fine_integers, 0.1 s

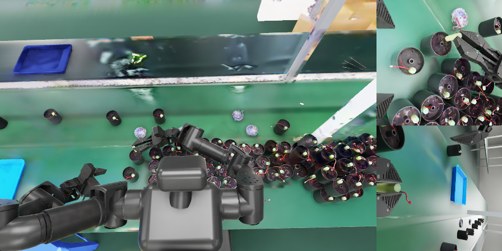R 349 269 128, -16 92 -35, 98 17 1, 15. L 167 353 174, 41 -40 -82, -69 -72 0, 97. Camera -101 -36 1227, 46 1 -89, -2 -100 -2
34852,26864,12836,-13109,-15668,-9184,1542,16675,35279,17377,25954,-10493,8184,9744

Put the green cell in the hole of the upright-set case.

34702,26903,11926,-13100,-15643,-9110,0,16676,35292,17372,25955,-10495,8183,9862
